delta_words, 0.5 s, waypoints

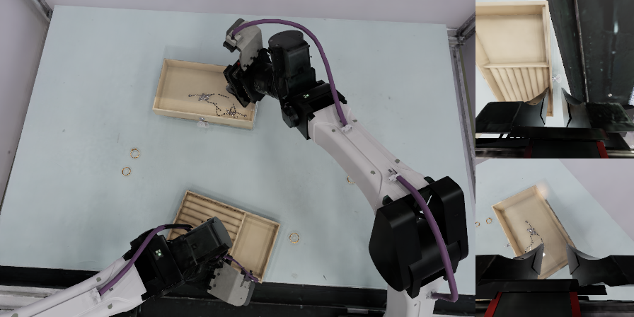R -4 629 365, -67 50 56, 63 -3 78, 50. L -78 719 -25, 33 93 -13, -34 -1 -94, 27. Camera 753, 0 96 28, 100 0 0

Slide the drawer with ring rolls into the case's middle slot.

R right 7 down 27 near 10 tipnear 4 tipright 3 close 1 L right 6 down 4 away 5 tipaway 1 tipright 2 close 27
